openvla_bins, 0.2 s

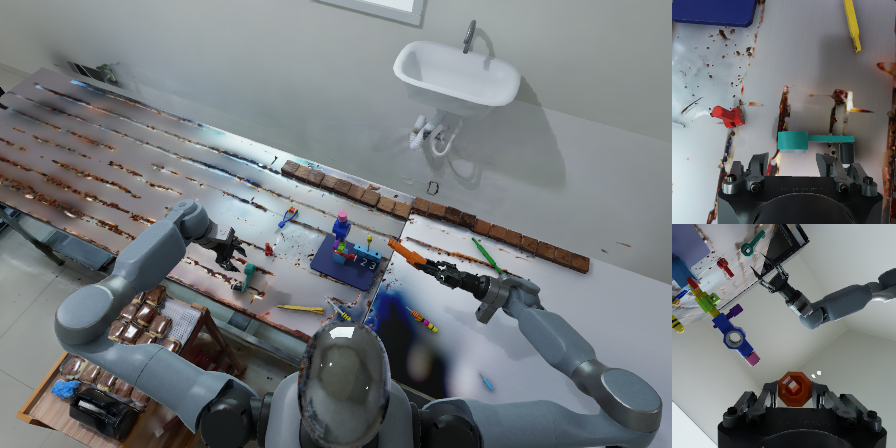R 222 104 1109, -93 -37 4, -15 30 -94, 34. L -306 128 1323, 27 48 84, -27 87 -41, 53. Camera 1229, 2 -56 -83

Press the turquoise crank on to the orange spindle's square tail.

128 128 128 128 128 128 51 128 129 128 128 128 128 134
